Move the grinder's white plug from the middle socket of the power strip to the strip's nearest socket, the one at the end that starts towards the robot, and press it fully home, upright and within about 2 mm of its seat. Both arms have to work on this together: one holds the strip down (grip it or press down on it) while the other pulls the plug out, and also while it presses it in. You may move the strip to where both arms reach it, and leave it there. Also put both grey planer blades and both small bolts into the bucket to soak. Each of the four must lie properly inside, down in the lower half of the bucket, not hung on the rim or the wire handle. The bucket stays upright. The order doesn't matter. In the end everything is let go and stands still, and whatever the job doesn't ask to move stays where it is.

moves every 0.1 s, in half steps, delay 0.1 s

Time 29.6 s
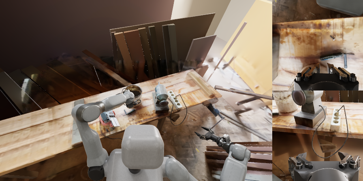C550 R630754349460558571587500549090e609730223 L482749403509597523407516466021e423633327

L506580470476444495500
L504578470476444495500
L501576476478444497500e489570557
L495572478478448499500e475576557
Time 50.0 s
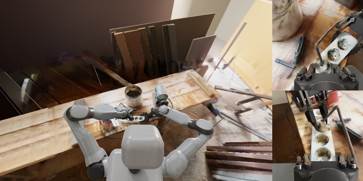C550 R498785387425566501501500600062e614699325 L481775388530591529570499429041e400649334

hold
hold
hold
hold
L498502500500500500460
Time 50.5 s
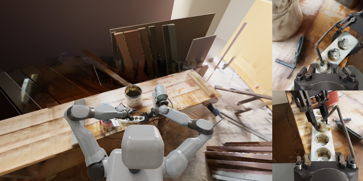C550 R498785387425566501501500600062e614699325 L481775388530591529570499429041e401648334

L498502500500500500460
L500500498500500500470
L500500498500502500480
L500500498500502500480
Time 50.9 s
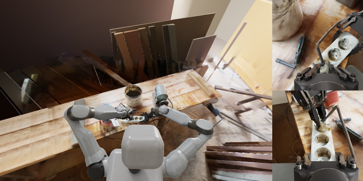C550 R498785387425566501501500600062e614699325 L480775389530591529570500429021e401648334

L500500498500500500480
hold
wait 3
L500490498
L500480498
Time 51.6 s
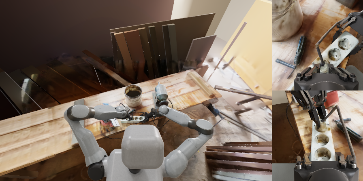C550 R498785387425566501501500600062e614699325 L480775389530591530570500429021e401648333

L500466500
L502460500e516462473
L520450501e534452472
L536444506
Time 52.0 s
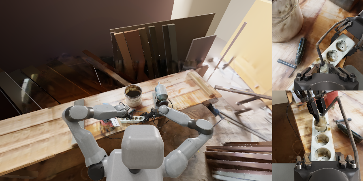C550 R498785387425566501501499600062e614699325 L481769388530591529570499429021e403644330

L568462508
L596482510
L600504504
L594514504
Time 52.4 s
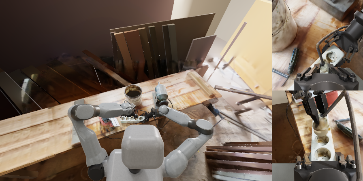C550 R498785387425566501501500600062e614699325 L495764388530591529571499429021e414639331

L556526505
L522536505e494544540
L500526506e478536529
L504510500
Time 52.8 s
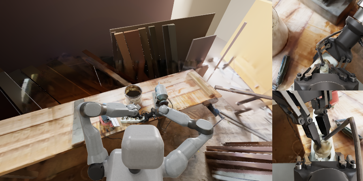C550 R498785387425566501501500600062e614699325 L503769388530591530570500429021e421643337

L506496502
L504498504
L504498504
L502498504
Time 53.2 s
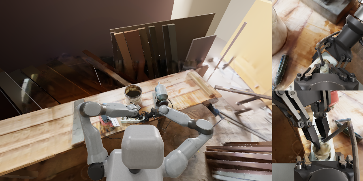C550 R498785387425566501501500600062e614699325 L504769388530591529570500429021e419645339

hold
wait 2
L502510500
L502520500
L500526500
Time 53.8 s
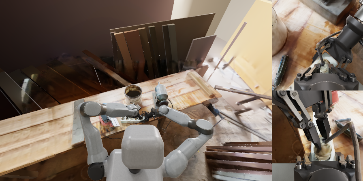C550 R498785387425566501501500600062e614699325 L504770388530591529570499429021e419646339

L496526502e485532521
L496524502e481534521
L502522498
L500514498
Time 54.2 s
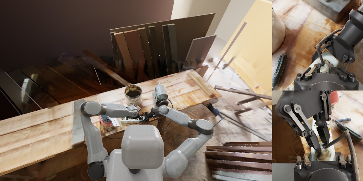C550 R498785387425566501501500600062e614699325 L504775389530591530570500429021e418650342

L500508498
L500506498
L500506498
L500506498
L500506498
L500506498
L500506498
L500506498
L500506498
L500506498
L500506498
L500506498
R498498500500498500528 L500502498500500500524
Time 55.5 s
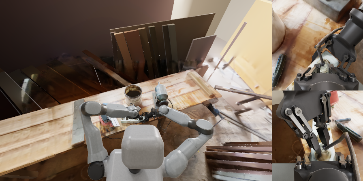C550 R498785387425566501501500600062e614699325 L504775389530591530570500429021e418651343

R498498500500500500528 L500500498500500500524
R498496498500500500525 L498500498500500500521
R494494494500498502509 L498500498500500500507e494506502
R510484497 L496488496
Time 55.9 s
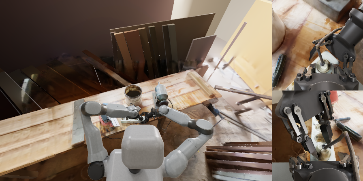C550 R498785388426567502501499600088e614699325 L504775389530590530570500429043e417651343

R524474497 L496478492
R552450501 L493450490
R570434498 L489430489
R573430478 L489420489
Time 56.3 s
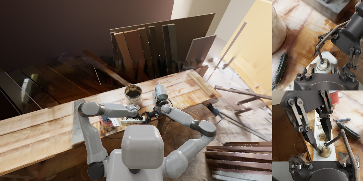C550 R505779386425567500500500600089e617697320 L503769387530591529571499429044e415648340

R565434452 L489422487
R545452449 L493440490
R532466462 L494458494
R515484479 L496482494
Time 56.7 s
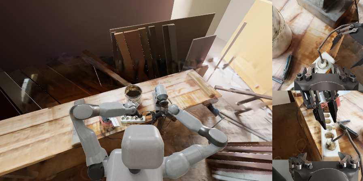C550 R516769378425567501501500600089e624696306 L501756386530591530571500429044e410642332

R504492492 L498492496e507486488
L500500496e510488493
hold
hold
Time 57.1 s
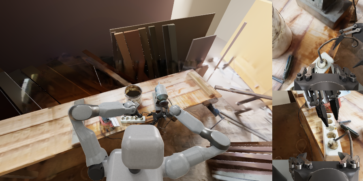C550 R518768377425566501501499600089e626696303 L501754385531590530570499429044e411640331

hold
hold
hold
hold
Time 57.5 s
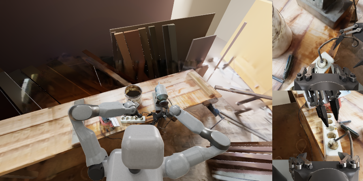C550 R517767377425566501501499600089e626696302 L501754385531591530570499429044e411640331

hold
hold
hold
hold
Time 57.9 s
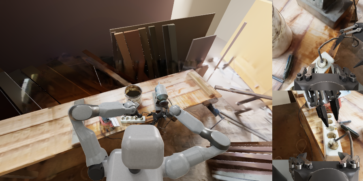C550 R517767377425566501501499600089e626696302 L501754385530591530570500429044e411640330

hold
hold
hold
hold
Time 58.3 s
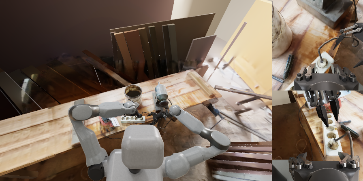C550 R517767377425566501501499600089e626696302 L501754385530591530570500429044e411640330

done
